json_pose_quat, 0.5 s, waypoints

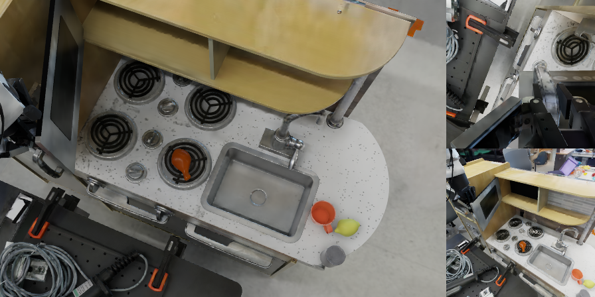R 409 151 359, 2 -5 -100, 90 45 -1, 23. Camera 286 -261 1081, 31 14 -94, 42 -91 0
{"arm": {"position": [0.409, 0.151, 0.359], "rotation": [0.023, 0.526, 0.850, -0.018], "gripper": 0.023}}

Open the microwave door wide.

{"arm": {"position": [0.405, 0.166, 0.361], "rotation": [0.019, 0.549, 0.835, -0.014], "gripper": 0.000}}
